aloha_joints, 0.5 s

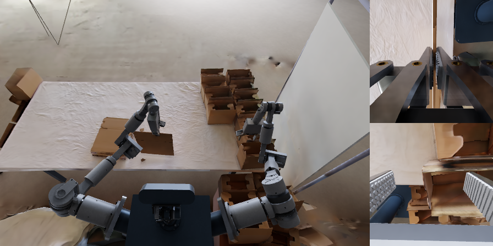R joints -55 76 121 -106 21 147 -1, 459 -420 231, 1 0 -100, -1 -100 0, 81. L joints 5 107 -78 -70 -41 137 27, 451 118 303, -1 -1 -100, -100 7 1, 3. Camera -155 -49 1306, 56 1 -83, 1 -100 0
[0.085, 1.863, -1.365, -1.228, -0.724, 2.390, 0.465, 0.04, -0.958, 1.330, 2.106, -1.852, 0.365, 2.560, -0.011, 1.00]

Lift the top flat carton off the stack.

[0.092, 1.818, -1.284, -1.235, -0.824, 2.341, 0.419, 0.00, -0.954, 1.332, 2.102, -1.846, 0.361, 2.556, -0.009, 1.00]
